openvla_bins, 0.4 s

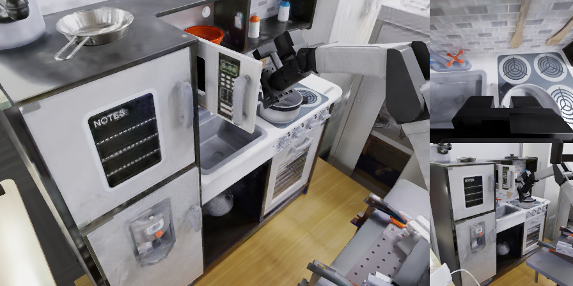R 157 -112 955, -42 21 88, 79 -39 47, 4. Camera 596, 0 -75 -66

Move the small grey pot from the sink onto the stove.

128 128 128 129 127 128 0
